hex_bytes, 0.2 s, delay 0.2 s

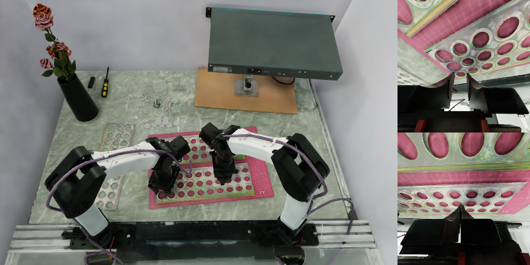R 101 930 361, 0 100 0, 100 0 9, 0. L -115 925 315, 1 100 1, 94 0 -33, 30. Camera 949, 1 85 52, 100 -1 0

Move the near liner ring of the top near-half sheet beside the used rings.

800800800800800800FFF90C7737BF8078627F3C59
